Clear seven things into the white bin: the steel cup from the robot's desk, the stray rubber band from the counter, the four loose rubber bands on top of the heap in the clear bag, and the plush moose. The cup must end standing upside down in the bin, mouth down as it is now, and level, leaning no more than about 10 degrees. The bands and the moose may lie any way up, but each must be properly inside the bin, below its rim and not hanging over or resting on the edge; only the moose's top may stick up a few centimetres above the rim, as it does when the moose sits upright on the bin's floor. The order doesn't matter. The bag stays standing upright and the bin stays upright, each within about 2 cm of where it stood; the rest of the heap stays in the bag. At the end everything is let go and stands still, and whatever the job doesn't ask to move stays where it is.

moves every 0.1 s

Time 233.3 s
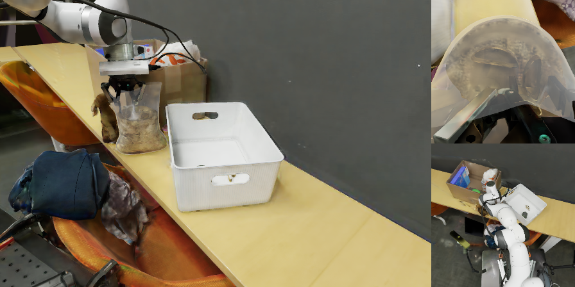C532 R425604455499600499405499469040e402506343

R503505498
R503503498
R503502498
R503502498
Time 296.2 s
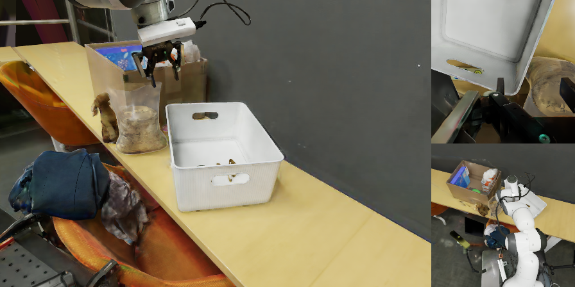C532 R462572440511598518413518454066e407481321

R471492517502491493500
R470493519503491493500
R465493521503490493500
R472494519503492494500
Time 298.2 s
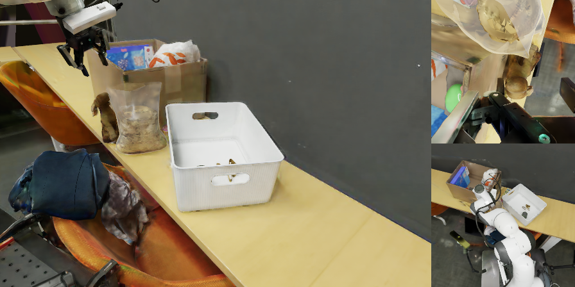C532 R407570455513596523441526424066e392477324

R473512532505494497500
R477521536505495497500
R479526539506495497500
R485530540506496497500
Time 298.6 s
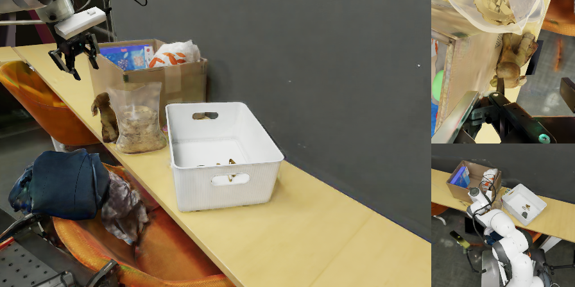C532 R397575458513596524447527419066e390480327

R491528538506498498500
R498524535505500498500
R501517532505501498500
R503513531506501498500
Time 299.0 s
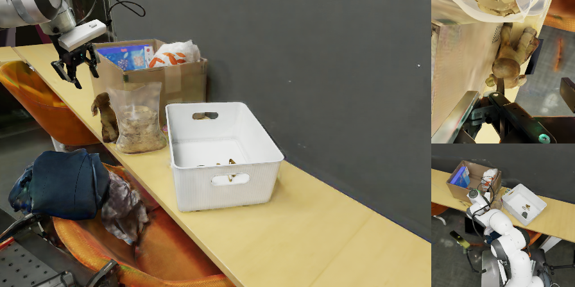C532 R395583461513596524449527418066e390484331

R503510530506501498500
R503509528506501498500
R503509527506501498500
R503510527506501498500
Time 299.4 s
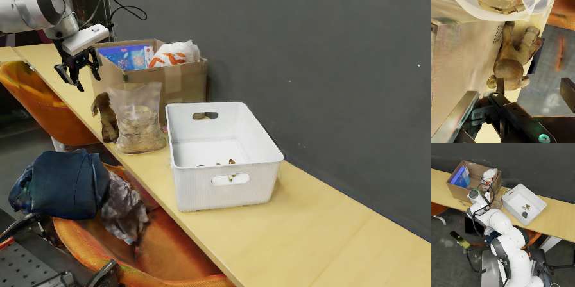C532 R396585462512596524449527419066e391486333

R502510526505501498500
R502509526505501498500
R502506525505501497500
R502504524506501497500
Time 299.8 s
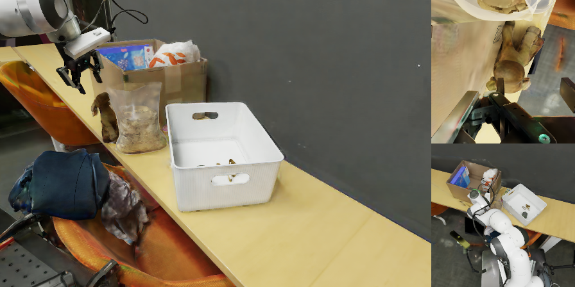C532 R396588463512596524449527419066e391488334

R501502523506501497500
R501501523506501498500
R501501522505501498500
R501501522505501498500
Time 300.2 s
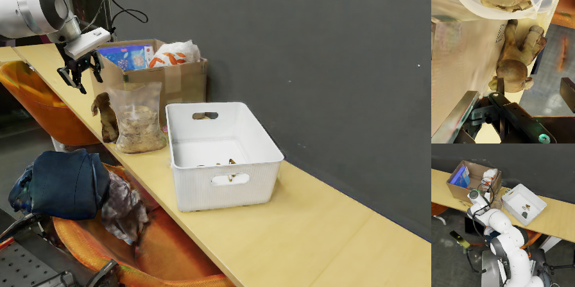C532 R396588464513596525449528419066e391488335

R501501519504501498500
R500501514503501499500
R500501509
R501499504
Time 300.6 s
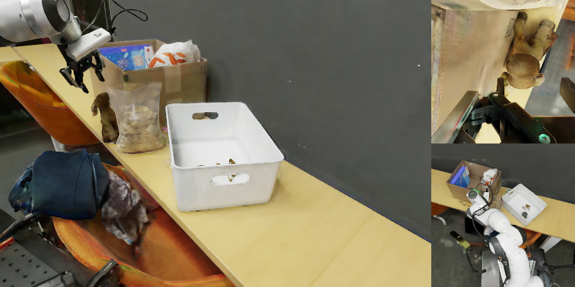C532 R396589469514595529448532420066e390491337

R502498500
R501498498
R500498497
R500499497
R500499497
R500499497
R500499497
R500499497
R500499497
R500499497
R500499497
R500499497
R500499497
R500499497
R500499496
R500500496
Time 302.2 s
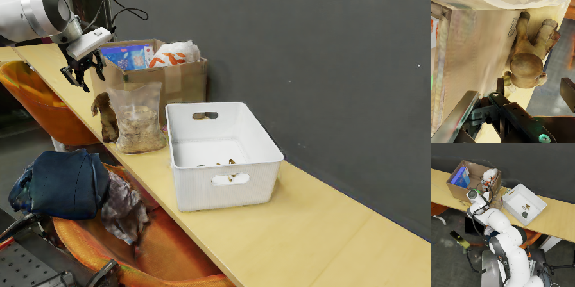C532 R396588470515595529448532421066e390491337

R500500497
R500500498
hold
hold
